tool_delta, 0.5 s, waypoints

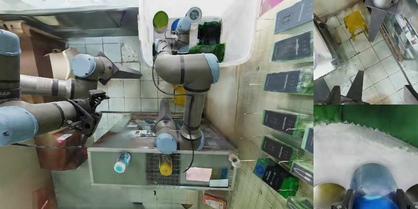R 120 1117 365, -1 99 13, -100 0 -5, 63. L -258 514 -114, 18 98 -9, -47 0 -88, 87. Camera 1257, -5 98 -20, 100 6 0

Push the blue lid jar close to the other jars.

R470501506500500500499 L500500500500500500501
